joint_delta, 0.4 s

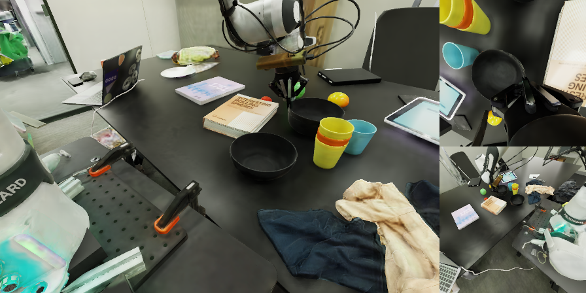R joints 1 56 -1 -81 -20 138 5, 722 -34 79, 4 -24 -97, -17 96 -24, 3. Camera 49 -309 407, 60 54 -59, 65 -76 -3

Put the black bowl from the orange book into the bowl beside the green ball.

R499496501495500501500497
